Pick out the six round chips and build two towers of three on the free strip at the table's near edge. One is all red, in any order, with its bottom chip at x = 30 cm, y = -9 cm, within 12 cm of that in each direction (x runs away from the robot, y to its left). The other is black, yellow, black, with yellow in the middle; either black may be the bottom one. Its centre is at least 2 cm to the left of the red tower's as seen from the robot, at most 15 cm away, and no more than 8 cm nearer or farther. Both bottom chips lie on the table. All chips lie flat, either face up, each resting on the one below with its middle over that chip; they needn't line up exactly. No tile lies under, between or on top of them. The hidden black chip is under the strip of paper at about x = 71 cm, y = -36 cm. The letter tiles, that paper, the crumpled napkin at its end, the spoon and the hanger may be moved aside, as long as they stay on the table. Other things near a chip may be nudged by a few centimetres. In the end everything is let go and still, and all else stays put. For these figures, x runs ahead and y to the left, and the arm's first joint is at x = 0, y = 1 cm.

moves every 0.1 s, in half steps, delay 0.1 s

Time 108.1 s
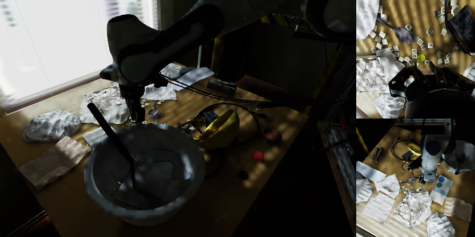C539 R467623393500600499549499413046e573514359

R504498499
R504500499
R504500499
R504500499
R504500499
R504500499
R504500499
R504500499
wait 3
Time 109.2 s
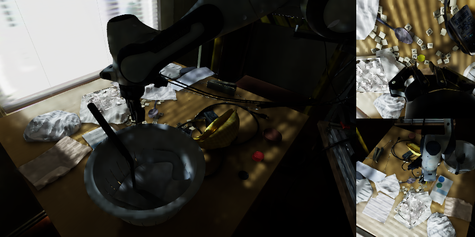C539 R467623393500600499549499413046e573514359

R500496500
R500496500
R508508506
R515518511
R515520511
R509524514
R505526512
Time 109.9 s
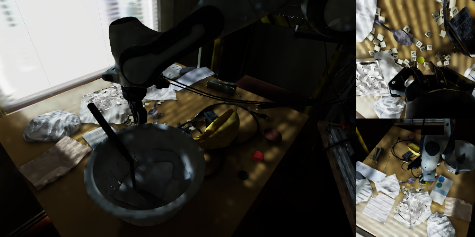C539 R469625394501600499548498412046e573514359

R501522510
R498522510
R495524509
R492526509
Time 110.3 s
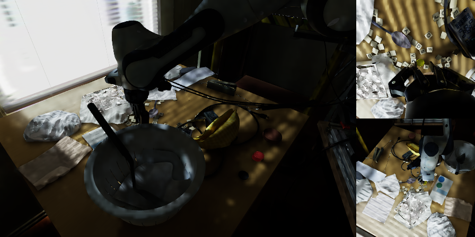C539 R470627394502600499548498412046e573514359

R491526511
R489526509
R488526510
R488526510
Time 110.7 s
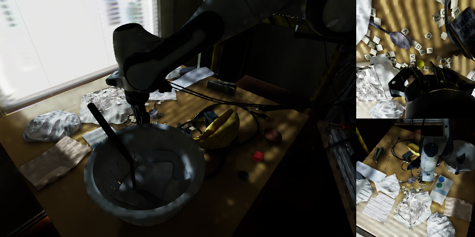C539 R471629394502600499548498412046e573514359

R488524510
R488520510
R486516512
R486514512
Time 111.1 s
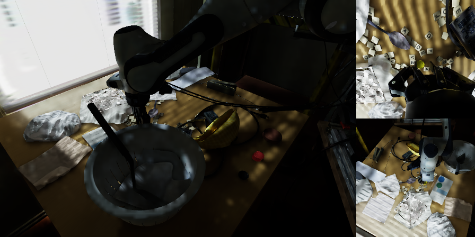C539 R471630394502600499548498412046e573515359

R486514512
R485514510
R486514509
R488510507
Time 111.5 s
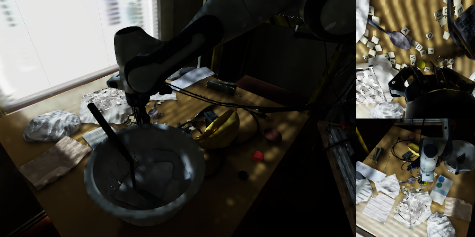C539 R471631394501600499548498412046e573515359

R490506506
R493504504
R497504503
hold
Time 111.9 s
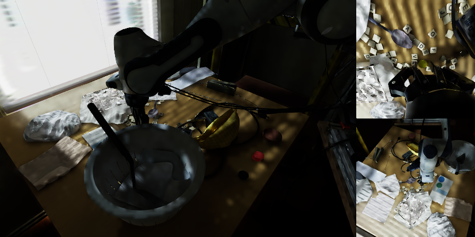C539 R469632395500600499548499412046e572517360

R504504499
R504504499
R506504498
R506502498
R506502498
R506502498
R504502499
R504502499
R504502499
R504502499499500498495
R504502499499500498495
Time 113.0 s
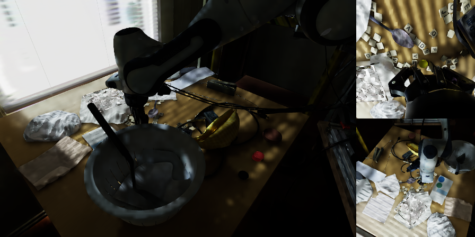C539 R469632395500600499549500413046e572517360

R504502499499500498490
R505502496499500498494
R506502495499500498490
R505502493499500498495
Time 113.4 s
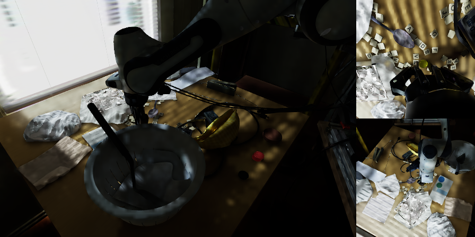C539 R469631396499600500549500413035e572517360

R505502493499500498491
R505504493500500497495
R505504493500500497469
R506504495500500497471
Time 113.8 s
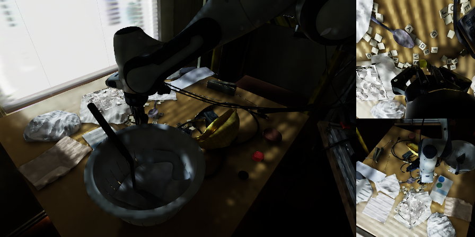C539 R469631396500600499549500413029e572517360

R506504495500500497471
R506504495500500497471
R506504495
R506504495
R506504495
R506504495
R505504493
R505504493
R506504495
R506504495
R506504495
R506504495
R506504495
R506504495
R506504495
R509488492
R512470490500502497490
R520432486500504497490
R527394480500506497490
R550362466500508500490
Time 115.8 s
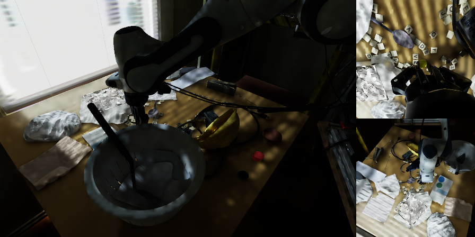C539 R469630396500600499549499413029e573515360

R572340452500512500490
R569368455502510499490
R582398449502518499490
R593428446502524499490
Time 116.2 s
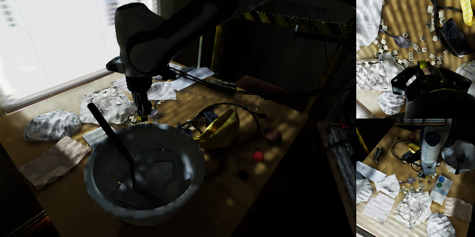C539 R474614392500600499547499412029e578501357

R601446443503528500490
R582454455503524503490
R584456453503524503490
R587458451504524505490
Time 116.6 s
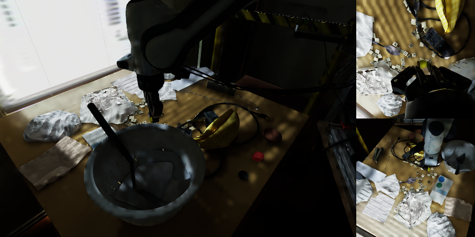C539 R485611385502600499539498408029e584489354

R593460446502526506490
R576462454502522506490
R579462452502522506490
R584464450502524506490
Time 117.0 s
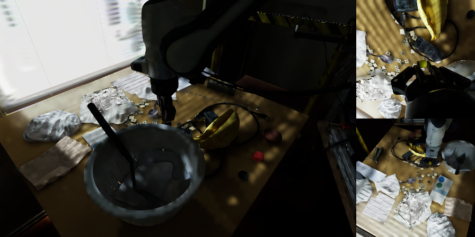C539 R495610379503600499531498405029e590481350

R590466445502526506490
R575466453502522506490
R577464451502522506490
R579464452501524507490
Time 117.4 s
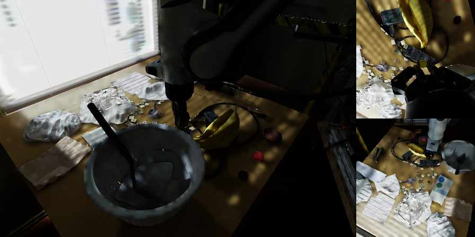C539 R506610373503600499523498403029e596475347

R587466448502526509490
R572468455502522509490
R575470453501524507490
R578474450502526506490
